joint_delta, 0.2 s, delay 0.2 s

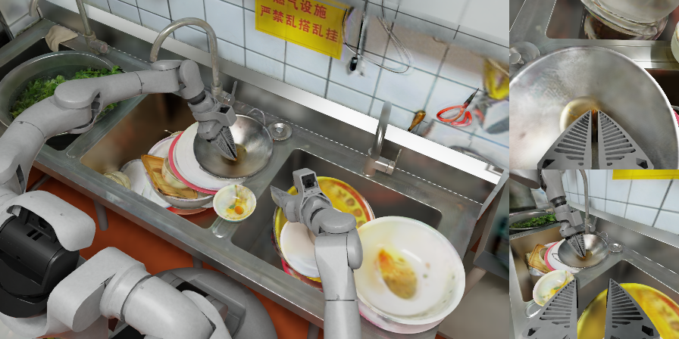R joints -77 -63 15 -130 54 -54 31, 510 -165 386, 53 62 -58, 76 -65 0, 56. L joints -8 27 95 -48 -30 15 -63, 646 92 220, 7 -42 -91, -100 -6 -4, 8. Camera -174 -462 1418, 53 30 -79, 50 -86 1

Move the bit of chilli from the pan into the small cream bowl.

R500500500500500500500501 L498513499471501513511507
